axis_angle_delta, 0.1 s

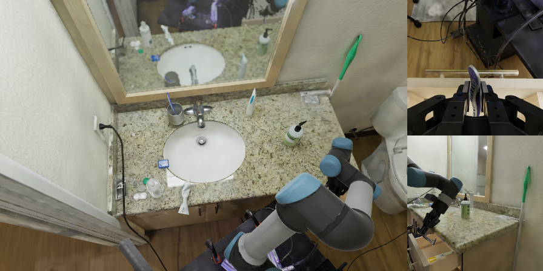R 481 39 18, -33 -52 -79, -85 53 0, 12. Camera -154 208 1213, 29 35 -89, 77 -64 0

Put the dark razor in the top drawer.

position: 0.4 0.7 -1.4; rotation: -0.78 0.62 0.04 0.1; gripper: 0.0
